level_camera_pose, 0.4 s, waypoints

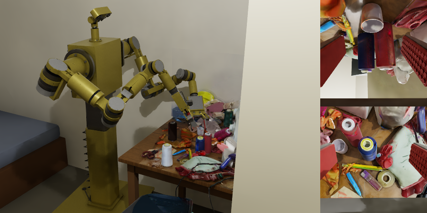R 170 678 1618, 52 85 5, 9 0 -100, 83. L 218 785 1786, 8 66 -75, 100 -4 7, 67. Camera 884, 0 34 94, 100 0 0
R543670655552585505509500400083 L555696697508566425600496507067

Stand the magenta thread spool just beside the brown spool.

R542670654552585505509500400083 L560697698510571430592467479068
